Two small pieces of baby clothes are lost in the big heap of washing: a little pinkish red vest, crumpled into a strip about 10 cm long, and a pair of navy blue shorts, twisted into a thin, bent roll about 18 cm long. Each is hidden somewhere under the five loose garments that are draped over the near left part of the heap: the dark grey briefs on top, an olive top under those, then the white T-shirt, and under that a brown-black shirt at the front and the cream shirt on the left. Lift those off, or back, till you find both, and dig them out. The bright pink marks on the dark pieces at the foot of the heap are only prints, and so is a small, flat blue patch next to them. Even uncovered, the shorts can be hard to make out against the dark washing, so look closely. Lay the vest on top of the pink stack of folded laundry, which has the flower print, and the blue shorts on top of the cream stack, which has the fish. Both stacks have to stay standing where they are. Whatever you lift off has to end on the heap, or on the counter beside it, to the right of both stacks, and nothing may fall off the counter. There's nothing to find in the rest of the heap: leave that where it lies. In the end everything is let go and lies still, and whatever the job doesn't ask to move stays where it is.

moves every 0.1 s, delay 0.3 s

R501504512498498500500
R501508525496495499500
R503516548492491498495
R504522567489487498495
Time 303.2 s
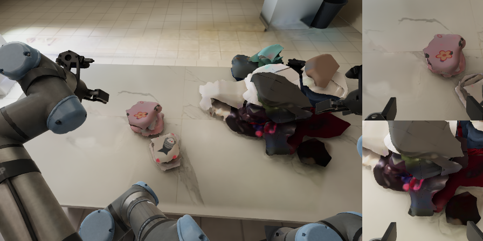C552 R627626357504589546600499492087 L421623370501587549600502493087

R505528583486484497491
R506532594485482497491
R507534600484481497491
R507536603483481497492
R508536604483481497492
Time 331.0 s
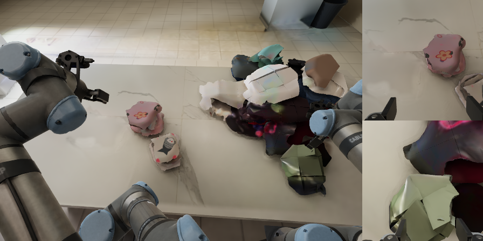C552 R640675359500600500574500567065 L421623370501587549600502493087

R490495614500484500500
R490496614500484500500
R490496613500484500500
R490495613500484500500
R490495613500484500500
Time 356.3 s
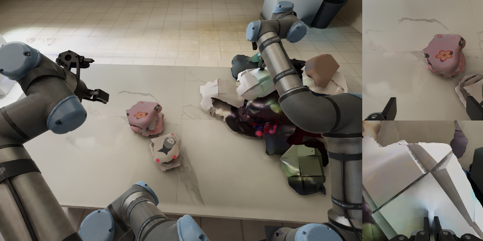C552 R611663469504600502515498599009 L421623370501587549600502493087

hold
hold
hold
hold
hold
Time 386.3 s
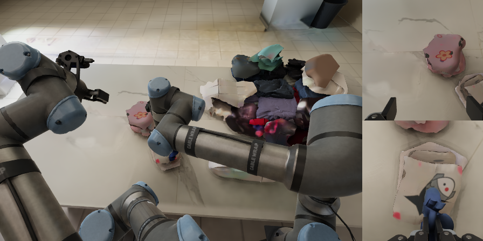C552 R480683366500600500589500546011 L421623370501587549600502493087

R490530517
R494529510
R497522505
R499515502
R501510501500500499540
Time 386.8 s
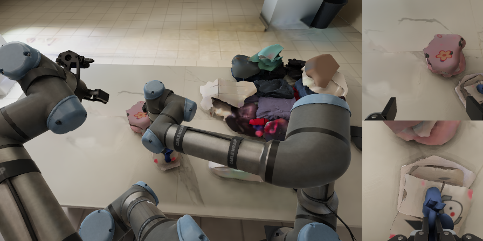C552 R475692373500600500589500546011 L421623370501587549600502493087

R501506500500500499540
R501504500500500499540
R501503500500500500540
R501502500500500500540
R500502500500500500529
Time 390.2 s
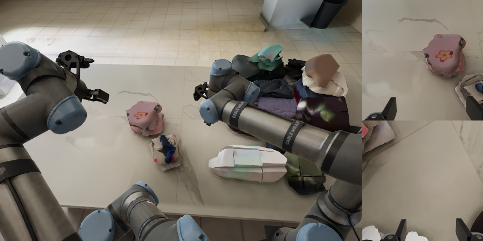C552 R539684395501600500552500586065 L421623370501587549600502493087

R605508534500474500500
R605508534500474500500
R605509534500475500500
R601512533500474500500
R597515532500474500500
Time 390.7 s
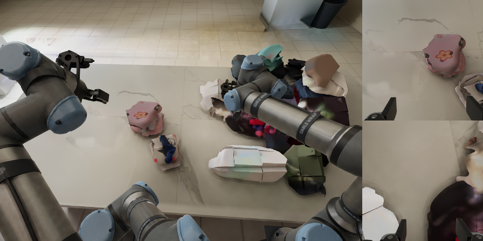C552 R571686405500600500527500596065 L421623370501587549600502493087

R577529525500480500500
R558542519500486500500
R537545512500492500500
R521545506500496500500
R511533503
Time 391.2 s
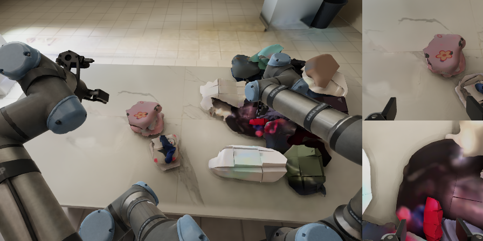C552 R600691413501600500501500600065 L421623370501587549600502493087

R506522501
R503513500
R501507500
R501504499
R500502499
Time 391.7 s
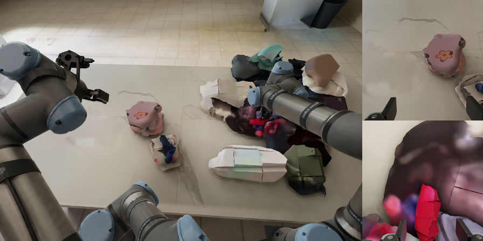C552 R607702416500600500496500600065 L421623370501587549600502493087

hold
hold
hold
hold
hold
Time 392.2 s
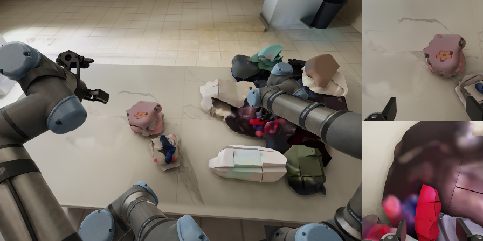C552 R607703416500600500496500600065 L421623370501587549600502493087

R495503499
R491507498500501501500
R486510497
R485512497500502501500
R488516498
R491519499
R495519499
R497519500
R498518500
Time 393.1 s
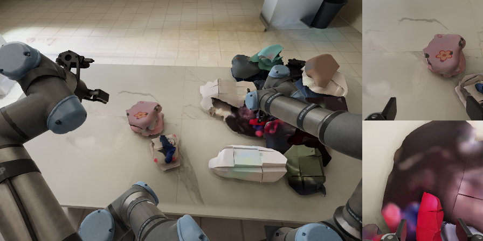C552 R604706415500600500498500600065 L421623370501587549600502493087

R498514500500500500460
R498509500500500500460
R498505500500500500460
R499503500
R499501500500500500460
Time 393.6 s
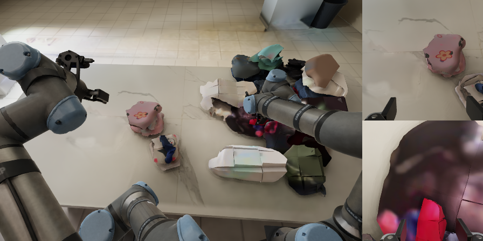C552 R604712415500600500498500600065 L421623370501587549600502493087

R499501500500500500464
R499501499500500500475
R499500499500500500475
R500487499500500500486
R500474499
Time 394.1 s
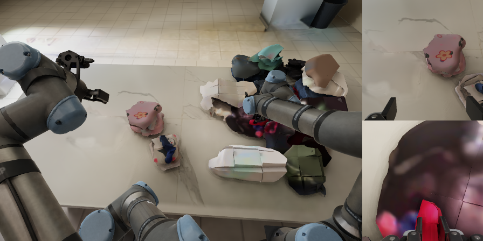C552 R603712415500600500498500600019 L421623370501587549600502493087

R500455500
R500439501
R500430501
R500426501
R500433501
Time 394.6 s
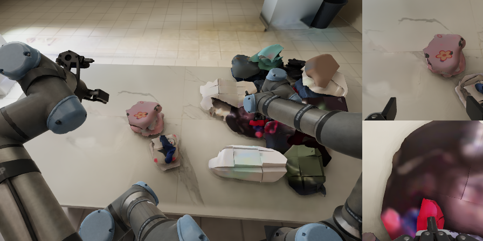C552 R603708414500600499498501600000 L421623370501587549600502493087

R500442501
R500459500
R500473500
R500483500
R500490501
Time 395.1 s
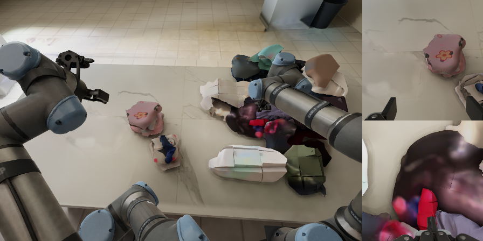C552 R603689415500600499498501600000 L421623370501587549600502493087

R500493501
R500495501
R500497500
hold
hold
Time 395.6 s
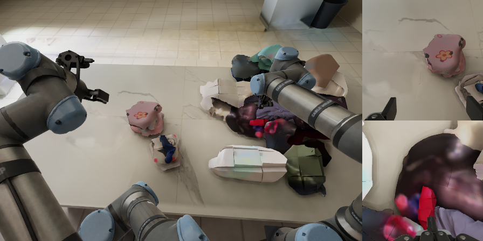C552 R603684415500600500498500600000 L421623370501587549600502493087

hold
hold
R500502500
R500502500
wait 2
R500506500499500500514
R500511500499500500510
R501520499499501500529
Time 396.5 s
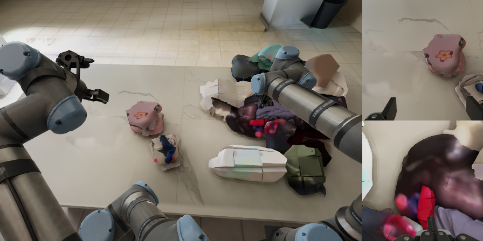C552 R603684415500600500498500600000 L421623370501587549600502493087

R501527499499501500529
R501533499500501500537
R502537498500501500539
R501536499500501500539
R501534499500501499533
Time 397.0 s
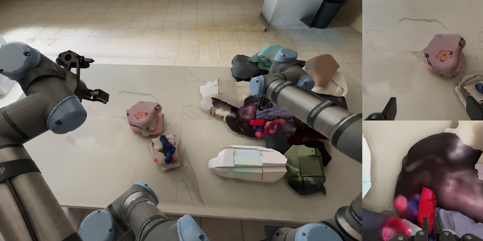C552 R603688415500600500498500600017 L421623370501587549600502493087

R501536499499501499521
R501540499499501499513
R501540499
R500539499
R500529500
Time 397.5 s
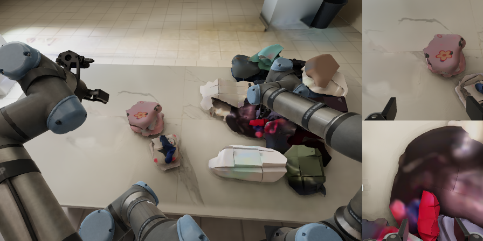C552 R603698414500600500499500600062 L421623370501587549600502493087

R500519500
R500511500
R500505500
R500503500
hold
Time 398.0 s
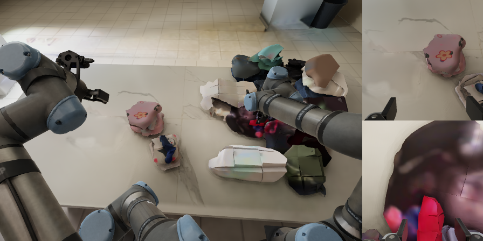C552 R604708414500600499500501600062 L421623370501587549600502493087

hold
hold
hold
hold
hold
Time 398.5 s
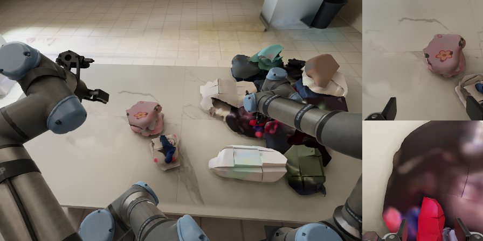C552 R604709414501600499500501600062 L421623370501587549600502493087

R500501500
R500502500
R500503500
R500504500
R500504500
R500505500
R500505500
R500505500
R500505500
R500505500
R500505500
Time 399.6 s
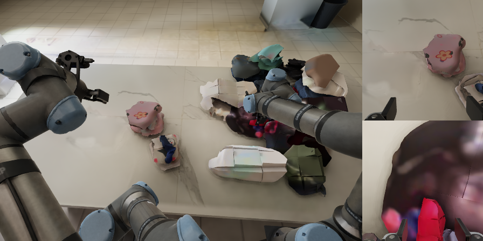C552 R604710414501600499500501600062 L421623370501587549600502493087

R500505500
R500504500
R500504500
R500504500
R500505500
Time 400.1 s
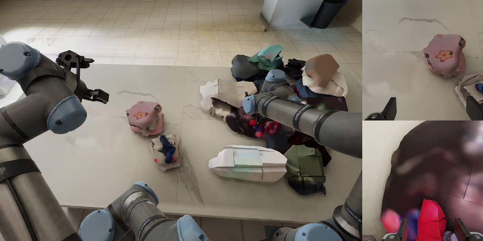C552 R604712414501600499500501600062 L421623370501587549600502493087

R500505500
R500505500
R500505500
R500505500
R500505500
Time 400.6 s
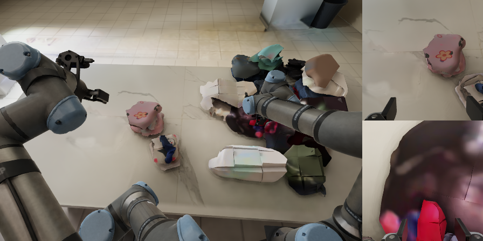C552 R604713414501600499500501600062 L421623370501587549600502493087

R500505500
R500505500
R500505500
R500505500
R500505500
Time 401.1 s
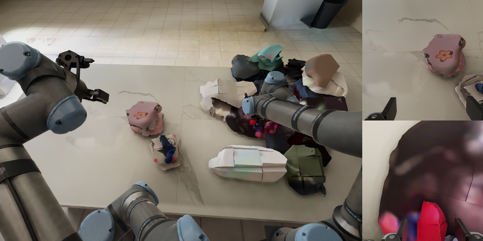C552 R604714414501600499500501600062 L421623370501587549600502493087

R500505500
R500504500
R500503500500500501460
R500502500500500501460
R500501500500500501460
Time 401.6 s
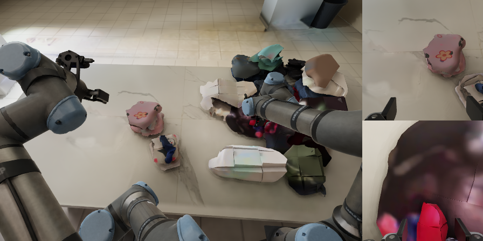C552 R604715414501600499500501600062 L421623370501587549600502493087

hold
R501500500500500500460
R501500499500500500466
R501500499500500500470
R500500500500500500470
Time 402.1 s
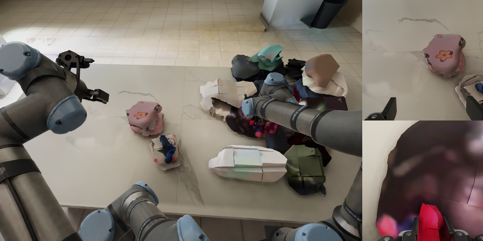C552 R603716414500600499500501600032 L421623370501587549600502493087

R500500500500500500470
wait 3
R500490500
R500480500
R500467500
R500456501
R500442501
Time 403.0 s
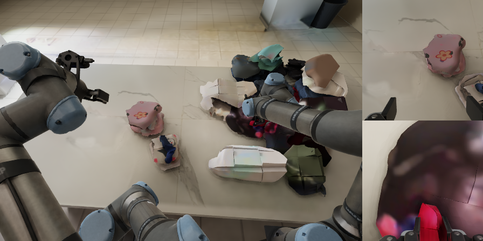C552 R604716414500600499500501600030 L421623370501587549600502493087

R500430501
R500426501
R500425501
R500435500
R500446500
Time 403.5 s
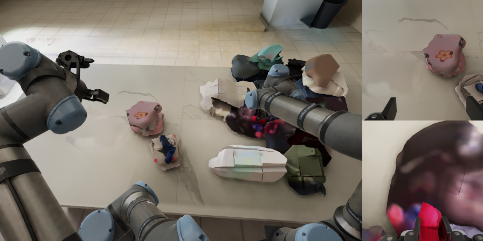C552 R604702414500600498500502600030 L421623370501587549600502493087

R500462500
R500476500
R500486500
R500492500
R500495500
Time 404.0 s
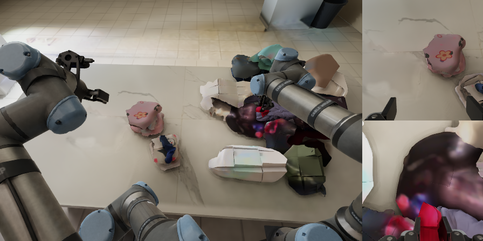C552 R604685414500600498500502600030 L421623370501587549600502493087

R500497501
R500497501
hold
hold
hold
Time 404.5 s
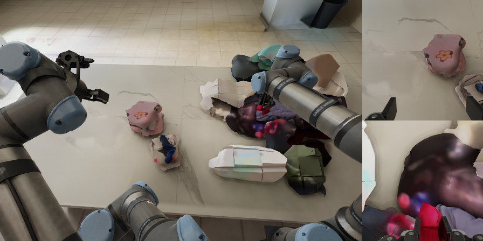C552 R604683414500600499500501600030 L421623370501587549600502493087

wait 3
R487499500500501500490
R474497500501502499490
R449492500501504499490
R428488500501506499490
R411486500501507500490
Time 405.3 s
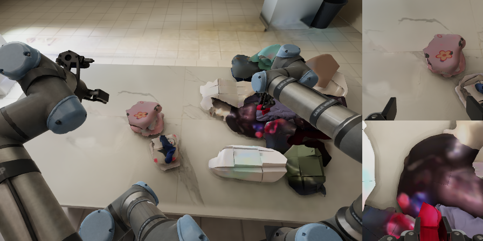C552 R603682414500600499500501600029 L421623370501587549600502493087

R400485500501508500490
R394488500501509501490
R390491500501509502490
R388494500502509503490
R387496500502509504490
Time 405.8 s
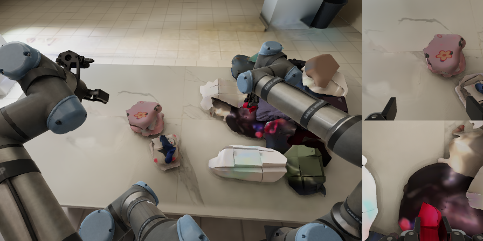C552 R582678415500600500506500600029 L421623370501587549600502493087

R386498500503509505490
R386500500503509506490
R386501500504509506490
R386502500504509506490
R386502500504508506490
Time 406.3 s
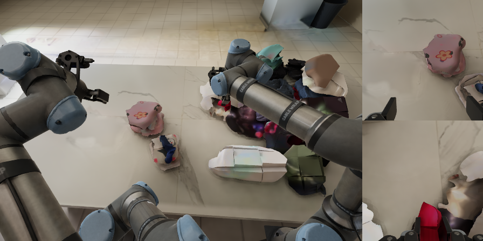C552 R549676416497600503516498599029 L421623370501587549600502493087

R386502500504508506490
R386502500504508506490
R386502500504509506490
R386502500504509506490
R386503500504509506490
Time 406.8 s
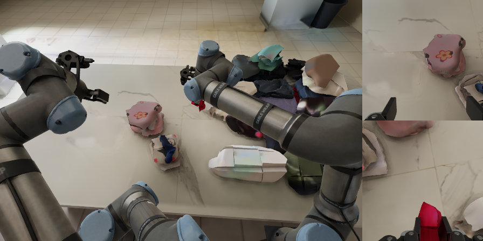C552 R515675418492599508525494597029 L421623370501587549600502493087

R387504500504509506490
R388505500504509506490
R396510500503507505490
R404514499502505504490
R416522499501503502490
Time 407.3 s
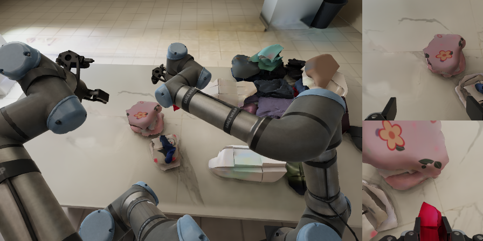C552 R482675419486598514534492594029 L421623370501587549600502493087

R425529499
R439532500
R451534502
R461534503
R468535505
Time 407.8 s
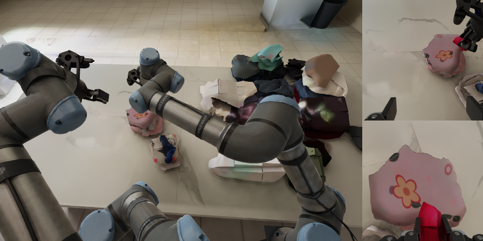C552 R454679420483597517539491591029 L421623370501587549600502493087

R474533506
R477532506
R484525504
R489518502
R493512500500500500533
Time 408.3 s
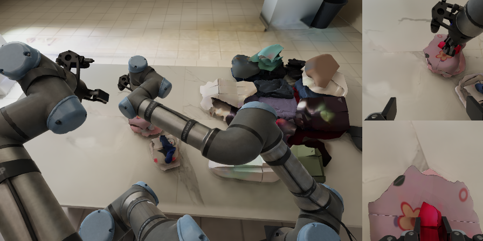C552 R442688422483597517540491591029 L421623370501587549600502493087

R496508499500500500533
R497506499500500500533
R498505499500500500533
R499505499499500500526
R500504499499500500511
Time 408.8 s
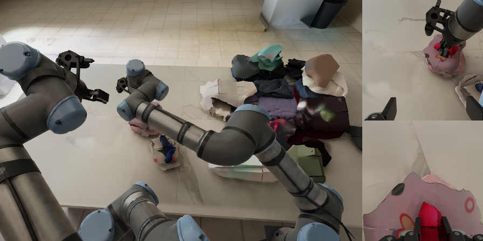C552 R439692423483597517540491591033 L421623370501587549600502493087

R500502499
hold
hold
hold
hold
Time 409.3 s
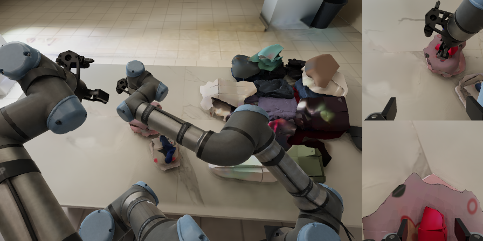C552 R439694423483597516540491591062 L421623370501587549600502493087

R501498501
R501498501
R500498501
R500499501
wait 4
R502487498501500500506
R505474496501500500506
R516452491500501499516
R526433487500501499516
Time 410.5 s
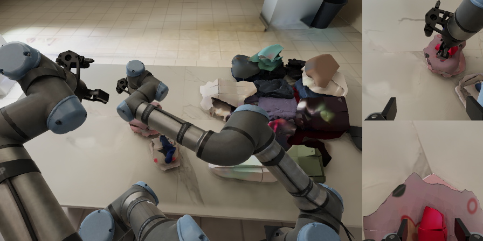C552 R439694423483597516540492591062 L421623370501587549600502493087

R548433483497504497513
R568438481495507496512
R586449481494509495505
R598458480492511494500
R604464480492511493500
